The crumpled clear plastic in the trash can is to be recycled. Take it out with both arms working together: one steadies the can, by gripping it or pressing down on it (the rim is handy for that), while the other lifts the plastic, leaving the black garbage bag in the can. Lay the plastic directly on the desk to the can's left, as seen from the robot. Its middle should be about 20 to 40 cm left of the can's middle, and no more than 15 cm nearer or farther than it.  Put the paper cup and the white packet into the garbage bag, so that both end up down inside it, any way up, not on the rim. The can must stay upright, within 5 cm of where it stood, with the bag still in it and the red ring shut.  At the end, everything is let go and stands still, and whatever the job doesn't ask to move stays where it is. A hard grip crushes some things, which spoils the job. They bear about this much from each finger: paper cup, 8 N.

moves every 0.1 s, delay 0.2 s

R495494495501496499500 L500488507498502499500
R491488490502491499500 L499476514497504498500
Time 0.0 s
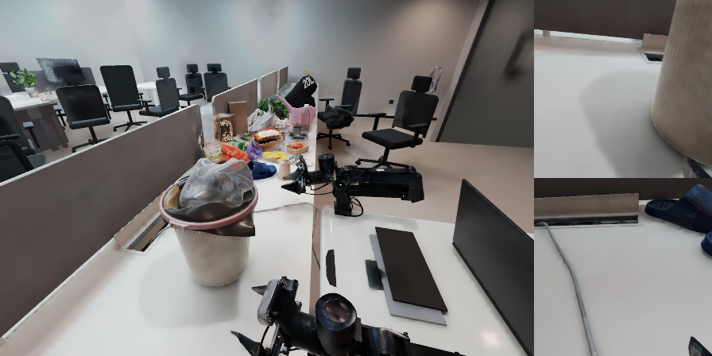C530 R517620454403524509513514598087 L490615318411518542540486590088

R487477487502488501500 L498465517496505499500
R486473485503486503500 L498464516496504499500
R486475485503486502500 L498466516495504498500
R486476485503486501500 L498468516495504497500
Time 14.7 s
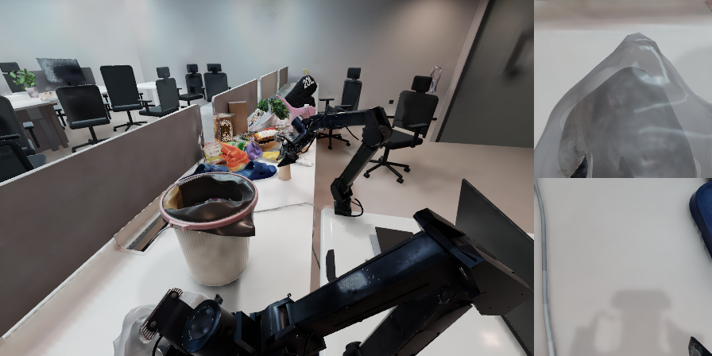C530 R514610482429570492502514599087 L454615302419551530534498594016

R509503534505511502500
R509503535505511502500 L501501501500500500540
R510504536505511501500 L501501501500500500540
R510504536505511501500 L501501501500500500536
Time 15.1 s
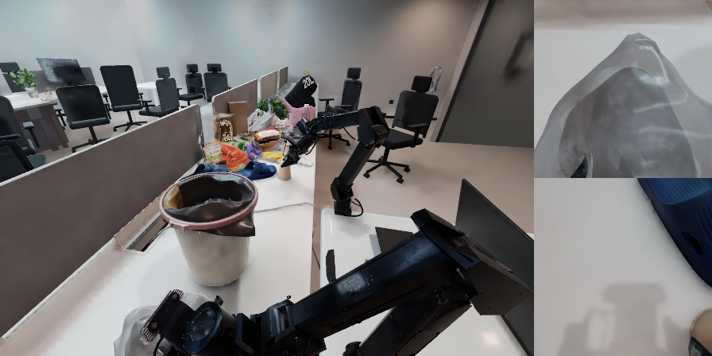C530 R520615494432573505519510598087 L454615302419551530534498594023

R510503536505512501500 L500501500500500500517
R510503537505512502500 L500500500500500500505
R508502535505511502500
R508501533505510502500 L509492498500500500506
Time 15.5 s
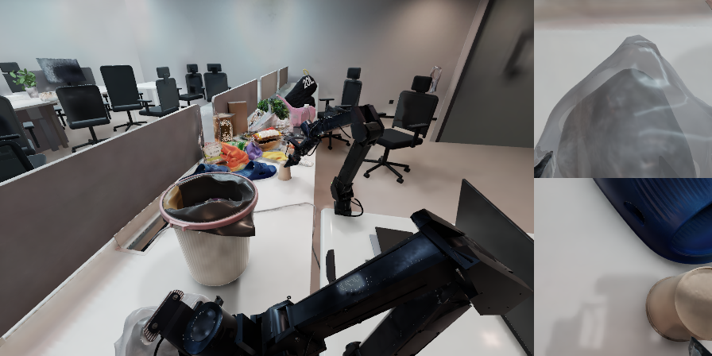C530 R527622506439577519538507592087 L454615302419550530534498594059

R508500533505510502500 L517484495500500500506
R503496524505506502500 L524479493500501499512
R497492513505502503500 L527479493500501498509
R494488507505500504500 L523481494500501498505
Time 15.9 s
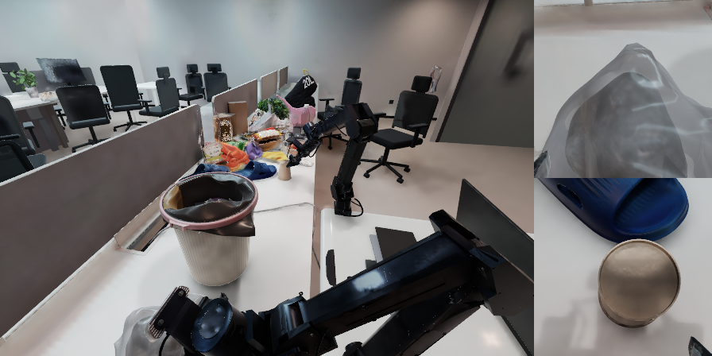C530 R531626514444579527548505588087 L459610301418549530533499594068

R493488507504499505500 L521483495500501498510
R493488507504499505500 L521485496501501498509
R493488506504498505500 L519486497501501498505
R494490504503498504500 L515488498
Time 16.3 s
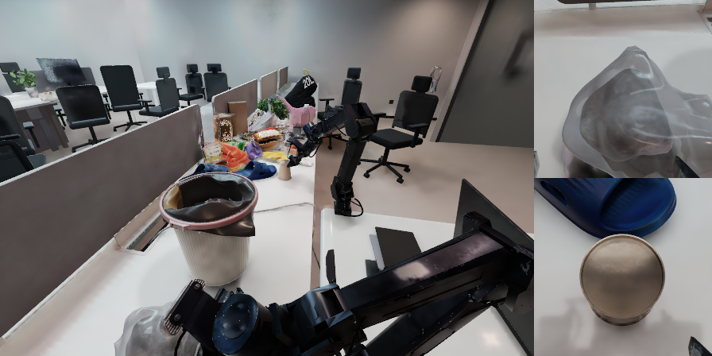C530 R531625515444578528549504587087 L468601298418549529533499594081

R496493502502499503500 L510494499
R498496501 L508495499500501499506
R499498501 L508494499500501499506
L508493499
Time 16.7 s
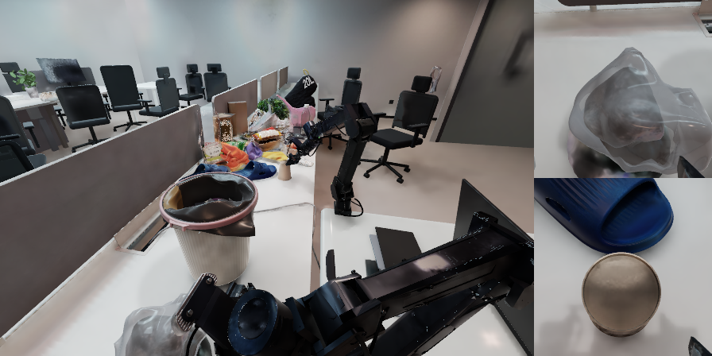C530 R530623516441575529548503588087 L472598297418550529533498594084

L507494500
L507495500
L506494500
L506494500
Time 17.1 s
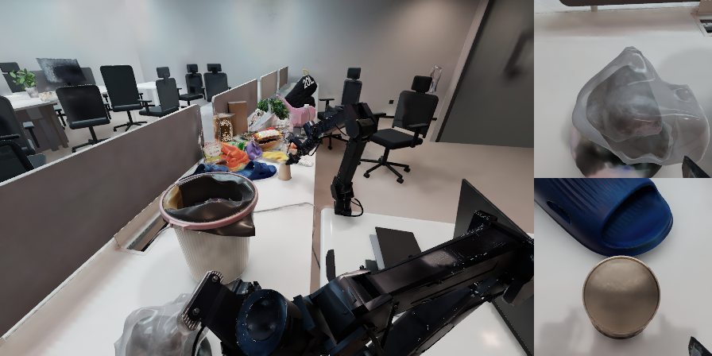C530 R530623516441575529548503588087 L474595296418550529533499594087

L505497500
L503499501
L502500502
L501499502
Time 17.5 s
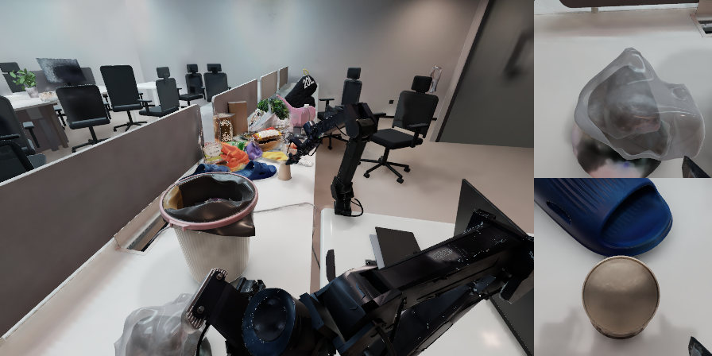C530 R530623516441575529548503588087 L475594295418550529533499594087

hold
R496506504
R493513507
R490520510500501499495
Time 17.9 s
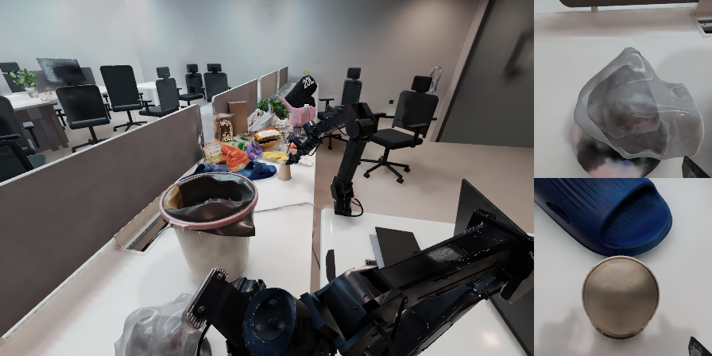C530 R530623516441575530548503588087 L476594296419550530533498594087

R490523511500501499495
R491523511501502499495
R492522510501502499495
R493518507501501499495
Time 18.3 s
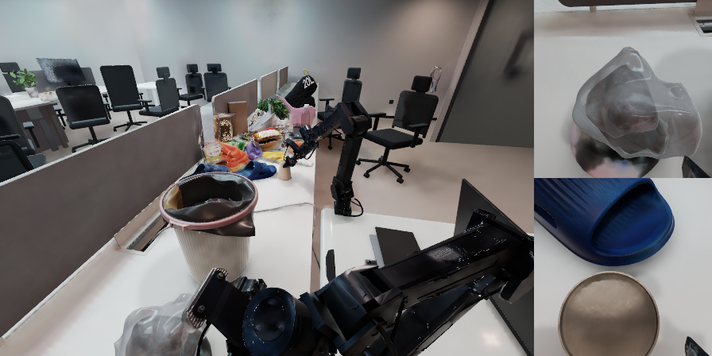C530 R526631520441575529548504587082 L476594296419550530534498594087

R495515505501501499495
R498509503500501499495
R500505501500501499495
R501502500500501499495
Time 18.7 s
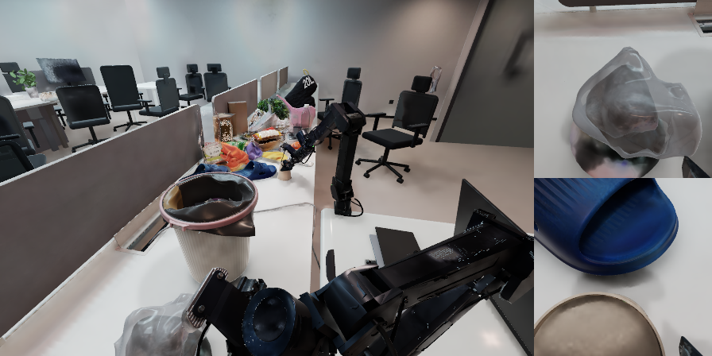C530 R523636522441575530549504587074 L476594296419550530534498594087

R501502500500501499495
R501502500500500498495
R501502500500500498495
R501502500500500499495
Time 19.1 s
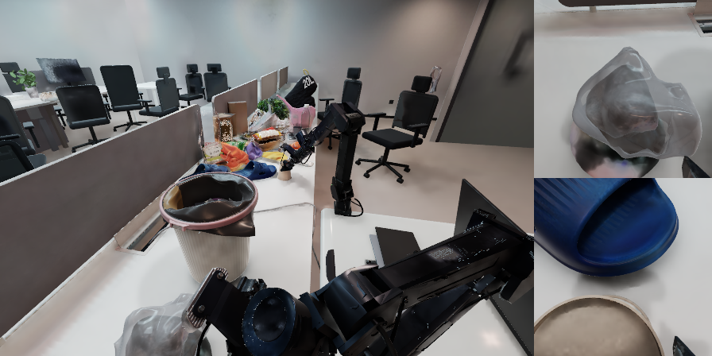C530 R523636522441575530549504587067 L476594296419550530534498594087

R501502500500500499495
R501501500500500499495
R501501500500500499495
R501501500500500499495
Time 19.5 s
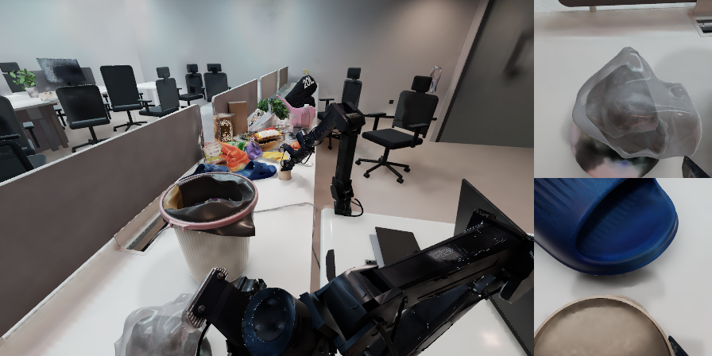C530 R523636522441575530549504587062 L476594296419550530534498594087

R501501500500500500495
R500493499500500500508
R499485498
R495476491500498500500
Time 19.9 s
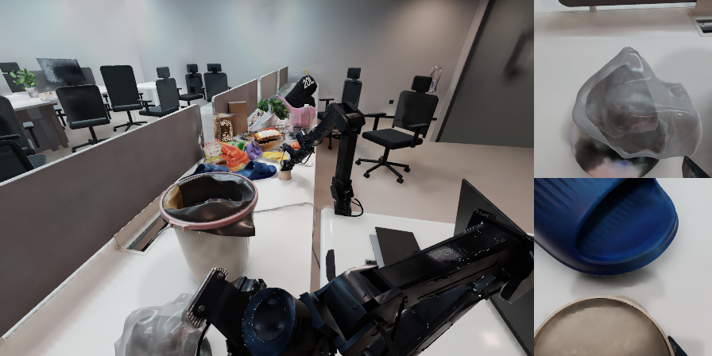C530 R523636522442576530550504587061 L476594296419550530534498594087

R489471486501496502500
R483471475500494502500
R479471467499493503500
R478474466499493503500
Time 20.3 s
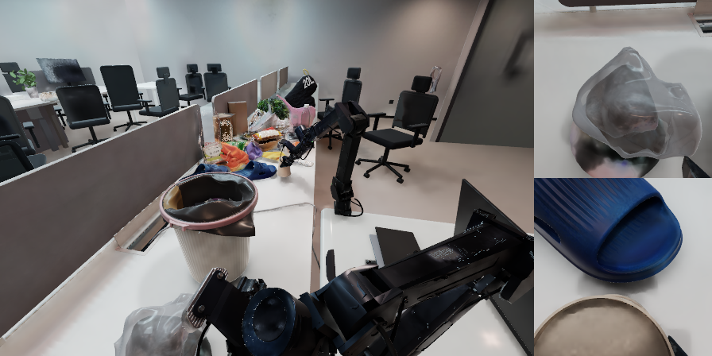C530 R520627517440575528545502589062 L476594296419550530534498594087

R480477470499494503500
R483481474499495502500
R483481474499495503500
R482480473500494503500
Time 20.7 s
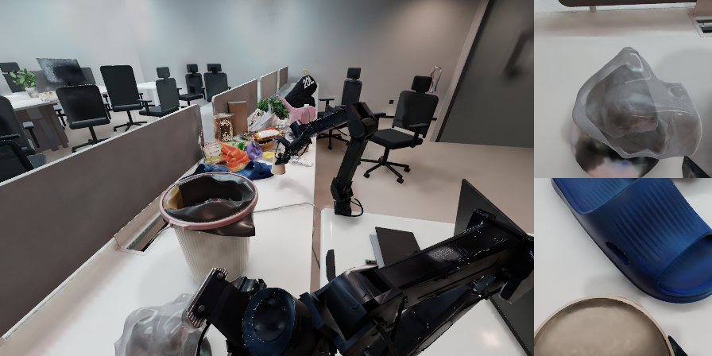C530 R512619505436574522536504593062 L476594296419550530534498594087

R483479473500494503500
R484480475500495502500
R486483478499496502500
R488485482499497502500
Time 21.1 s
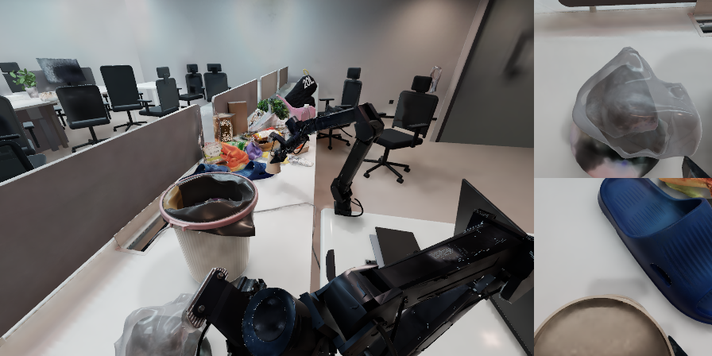C530 R506612495433572517528504596062 L476594296419550530534498594087

R490487485499498502500
R493491491
R494492493500499502500
R495492493
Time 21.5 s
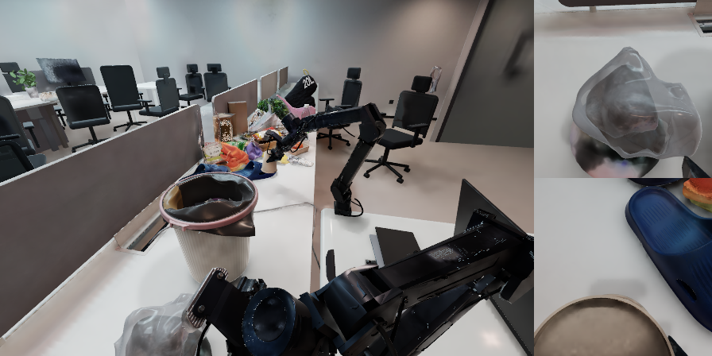C530 R502608489432572513524505597062 L476594296419550530534498594087

R494491493500498502500
R495491494
R495492494500498502500
R495493493
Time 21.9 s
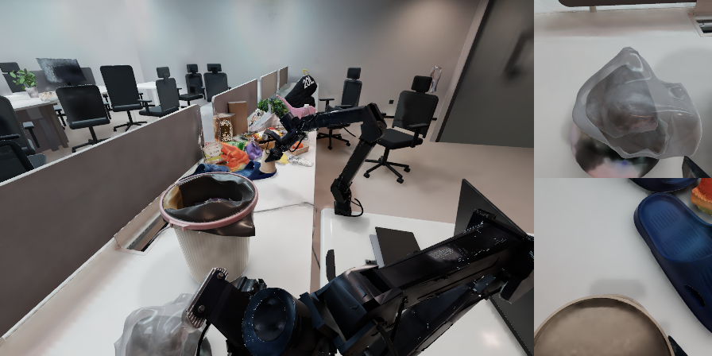C530 R501606487431571512523505597062 L476594296419550530534498594087

R495492494
R496493496
R498495498
R499496499
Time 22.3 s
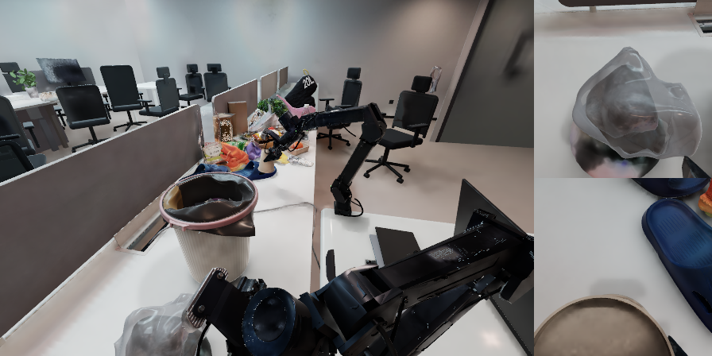C530 R499605485431571511521505598062 L476594296419550530534498594087

R499496500
R499496500
R499496500
R499497500
R499498500
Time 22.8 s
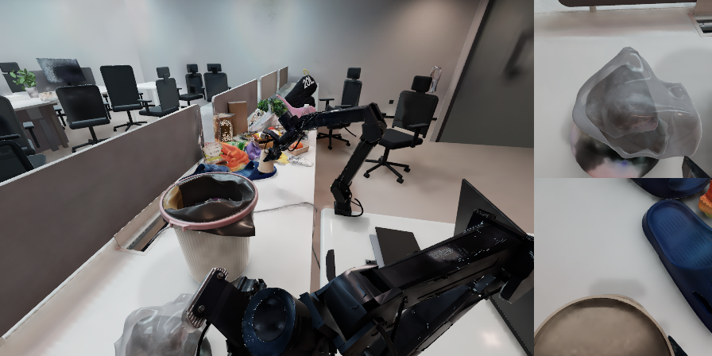C530 R499605485431571512521505598062 L476594296419550530534498594087

R499498500
R499498499
hold
hold
hold
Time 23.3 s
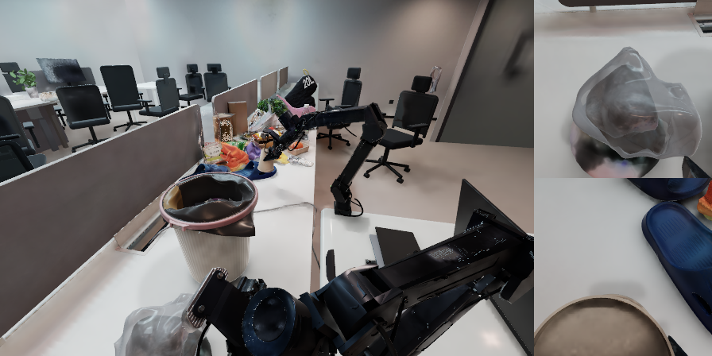C530 R499604485430571512522505597062 L476594296419550530534498594087

hold
R493493490500497501500
R486486479500494502500
R483483473500493502500
R484484472500495500500
R484485473500495500500
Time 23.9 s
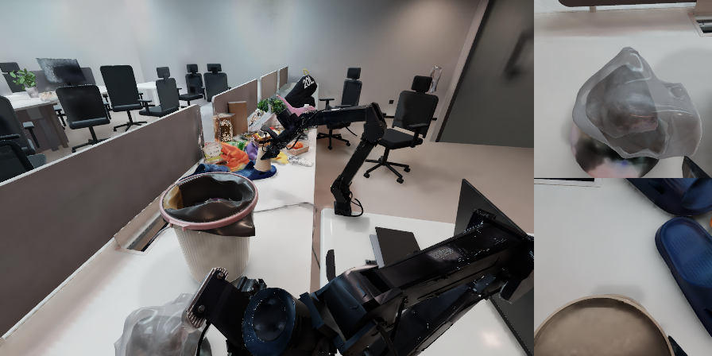C530 R494599478427568506514506599062 L476594296419550530534498594087

R484485474500495500500
R485487475500496499500
R484486474500496499500
R490492484
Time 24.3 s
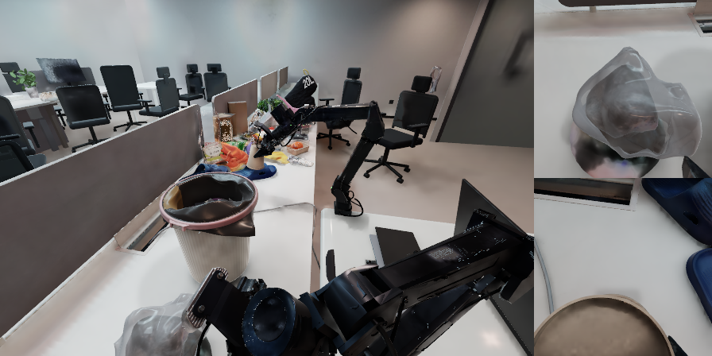C530 R487592467425566500505506600062 L476594296419550530534498594087

R490492484500497499500
R487490479500496499500
R483485473500494500500
R489491483501497500500
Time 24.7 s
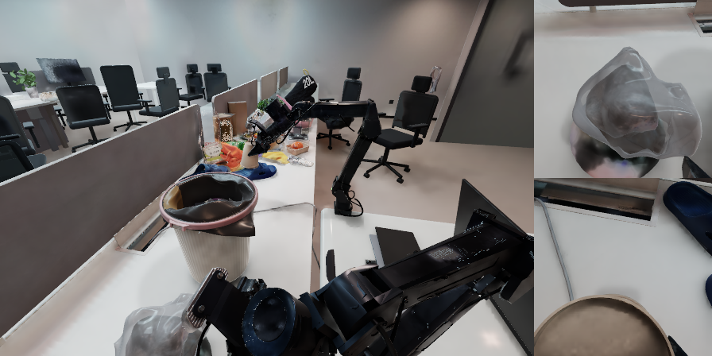C530 R481586459424565495498506600062 L476594296419550530534498594087

R490492484501497500500
R487489480501497499500
R483485474500495500500
R489492484
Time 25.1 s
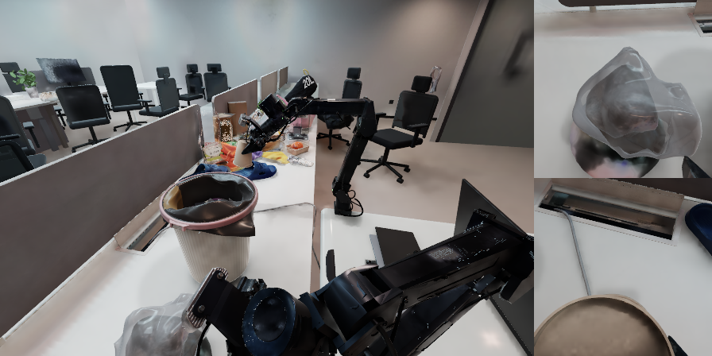C530 R476581450424564489491506599062 L476594296419550530534498594087

R489493485501497499500
R486489480501496500500
R483485473501494501500
R489492483501497500500
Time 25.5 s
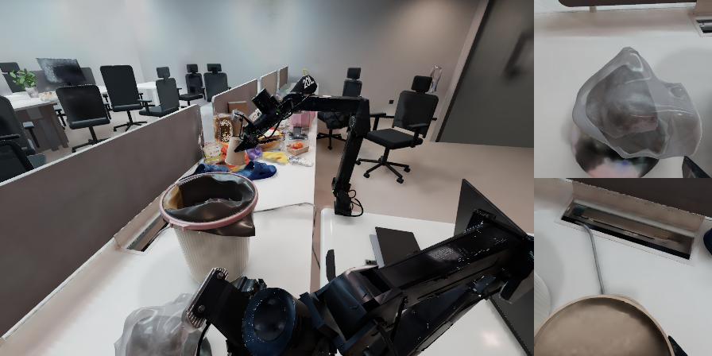C530 R470575442424562484484506599062 L476594296419550530534498594087

R489493484501497499500
R486489480501497499500
R483485474501495500500
R490492483501497499500
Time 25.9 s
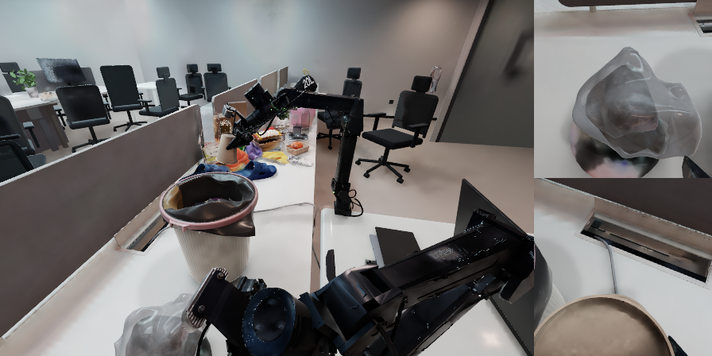C530 R464569433424561478477506597062 L476594296419550530534498594087

R490495483501497499500
R488494477502496500500
R485491470501494501500
R491496482501497499500
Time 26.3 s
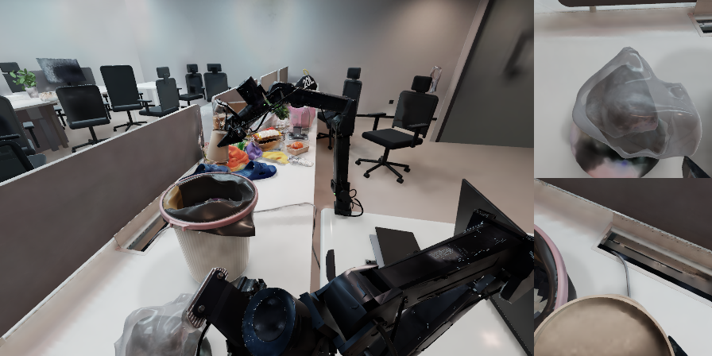C530 R459564424424559473471506595062 L476594296419550530534498594087

R493501481501497499500
R493502473502496500500
R491501464501494501500
R494502479501497500500
